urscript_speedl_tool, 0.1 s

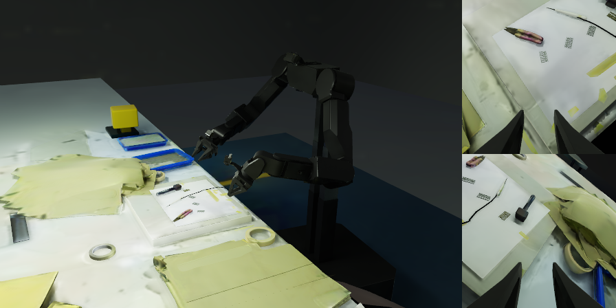R -156 693 1856, -62 44 -65, -78 -40 47, 34. L 2 689 1476, -63 78 9, 18 3 98, 33. Camera 819, 0 34 94, 100 0 0

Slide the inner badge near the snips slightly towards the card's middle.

halt
